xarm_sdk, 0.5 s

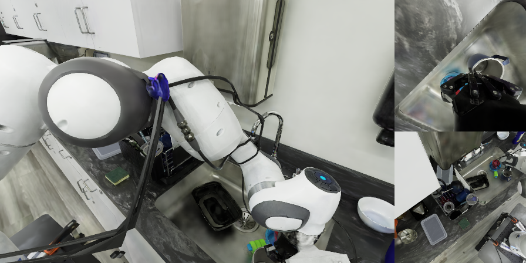R 438 -497 107, 0 3 -100, -58 82 3, 5. Camera 67 -451 742, 72 46 -51, 52 -85 -3
arm.set_servo_cartesian([438.4, -497.3, 107.4, 178.4, 0.9, -144.9])
arm.set_gripper_position(51)

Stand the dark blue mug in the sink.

arm.set_servo_cartesian([436.3, -500.0, 92.7, 177.9, 0.6, -146.0])
arm.set_gripper_position(0)
